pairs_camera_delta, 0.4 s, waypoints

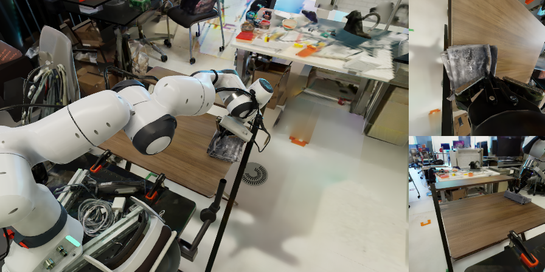R 76 -3 1231, -41 52 75, -85 -52 -10, 9. Camera 946, -1 -70 -71

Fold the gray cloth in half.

position x=-2 y=+1 z=+0 rotation rx=-0.2 ry=+0.1 rz=+0.0 grip=-9
